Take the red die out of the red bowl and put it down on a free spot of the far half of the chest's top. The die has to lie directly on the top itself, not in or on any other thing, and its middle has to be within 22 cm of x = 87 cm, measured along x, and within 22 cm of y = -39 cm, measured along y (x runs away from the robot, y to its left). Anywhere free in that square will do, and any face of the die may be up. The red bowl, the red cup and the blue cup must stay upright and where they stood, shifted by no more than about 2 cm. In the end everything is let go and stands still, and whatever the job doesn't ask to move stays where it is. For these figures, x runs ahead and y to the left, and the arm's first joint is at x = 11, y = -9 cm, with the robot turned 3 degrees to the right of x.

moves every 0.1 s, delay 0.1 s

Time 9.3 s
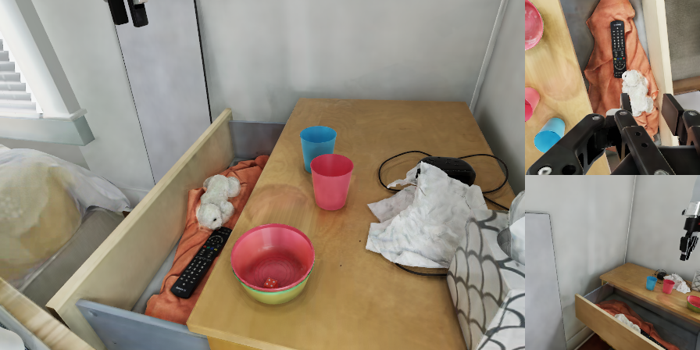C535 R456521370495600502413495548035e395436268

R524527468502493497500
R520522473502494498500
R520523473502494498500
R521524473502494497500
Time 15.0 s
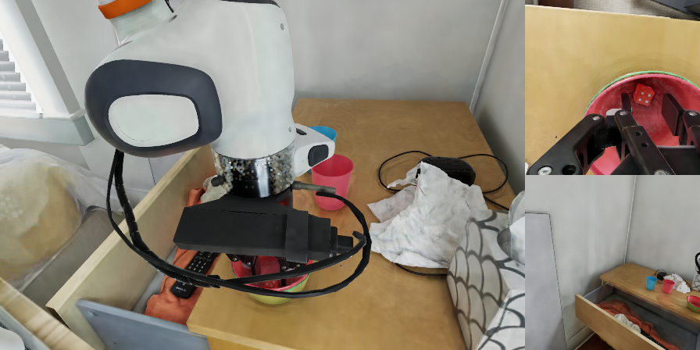C535 R497597322500600500402501521035e434439310

R499509498
R499506499
R500504501
R500502502
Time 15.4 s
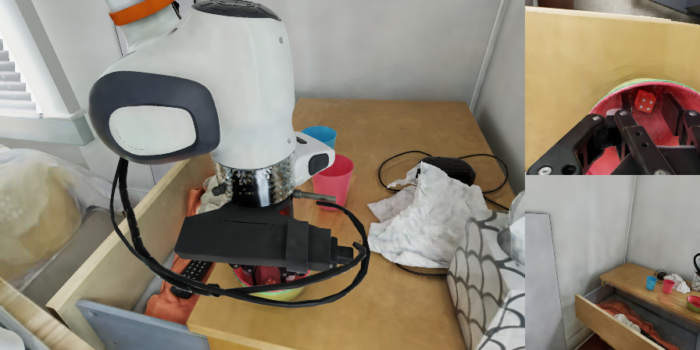C535 R497599321500600499402501521035e435440312

R500501502
hold
hold
hold
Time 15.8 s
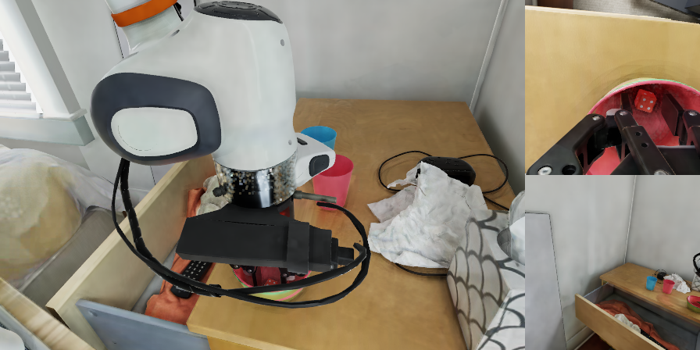C535 R497600321500600500402500521035e436440312

hold
hold
hold
R499500500500500500465
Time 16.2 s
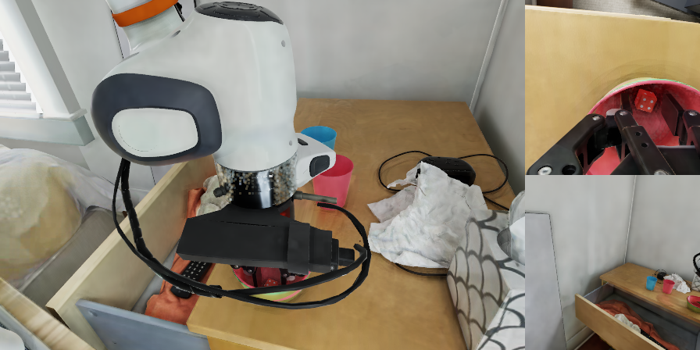C535 R497600321500600500402500521035e436440312

R499500500500500500465
R499500500500500500467
R499500500500500500477
R499499500500500500483
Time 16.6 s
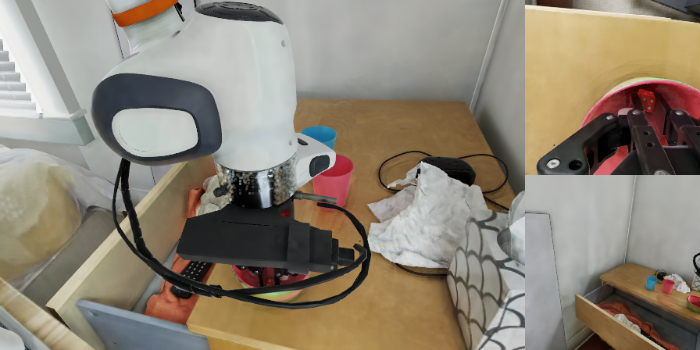C535 R497600321500600500402500521018e436440311

R499499500500500500483
R499490500500500500483
R499481500
R500467502
R498455507
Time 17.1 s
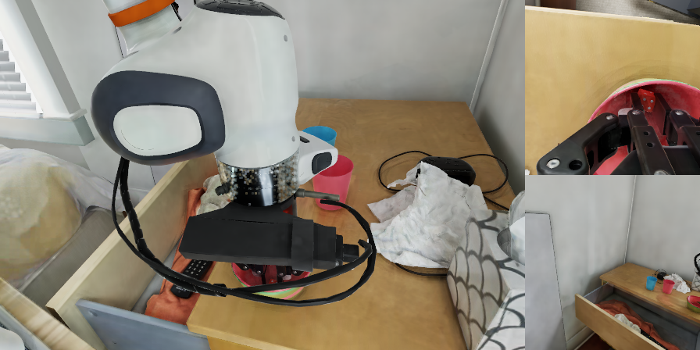C535 R500597321502600498402502519018e434439308

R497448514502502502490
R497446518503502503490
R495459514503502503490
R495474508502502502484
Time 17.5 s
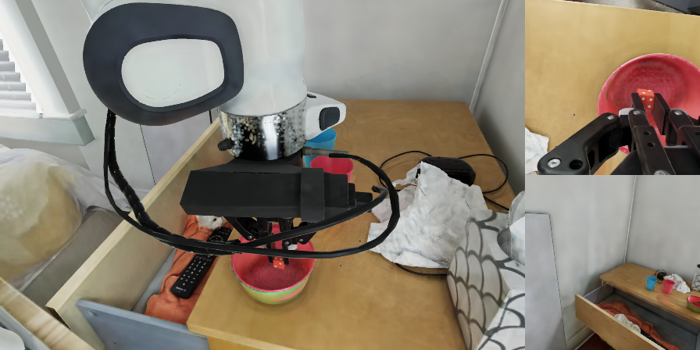C535 R501584325502600500402502519007e427435299

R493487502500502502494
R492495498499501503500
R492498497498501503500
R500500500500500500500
